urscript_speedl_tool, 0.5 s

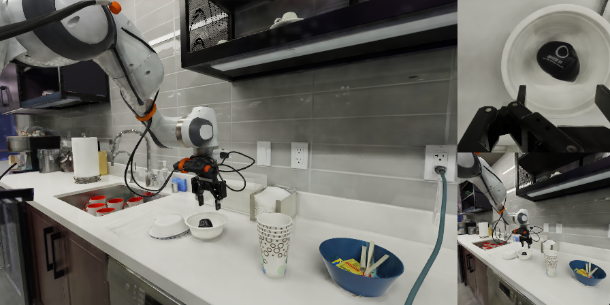R -71 272 771, 4 100 4, -81 1 59, 76. Camera 372, 0 10 99, 100 1 0

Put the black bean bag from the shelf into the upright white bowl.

speedl(in_tool([-0.002, 0.000, -0.020, 0.00, 0.00, 0.00]), a=5)
rq_move(34)
